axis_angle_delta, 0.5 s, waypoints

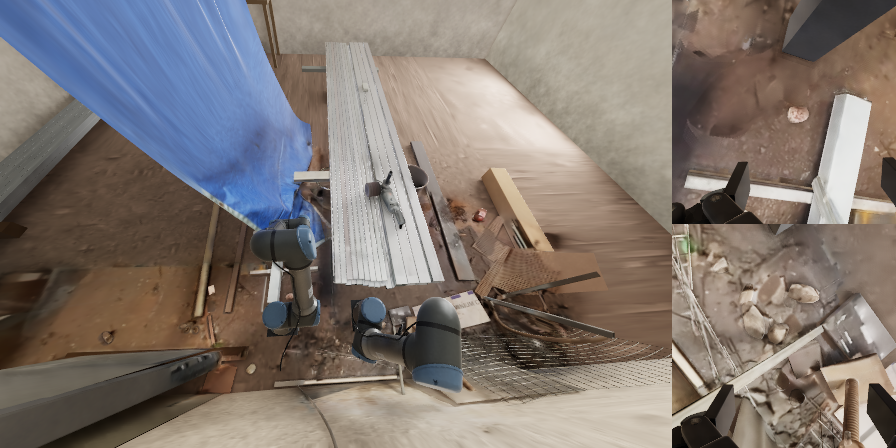R -154 -410 326, 17 -7 -98, 84 -51 18, 88. L 271 160 400, -33 20 -92, -26 92 29, 88. Camera -118 -8 1564, 51 -6 -86, -5 -100 4

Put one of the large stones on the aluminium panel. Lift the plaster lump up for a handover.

right position: -0.3 1.0 -0.6; rotation: -0.61 0.47 0.63 2.4
left position: 0.1 0.1 0.0; rotation: 0.89 0.43 -0.18 0.1
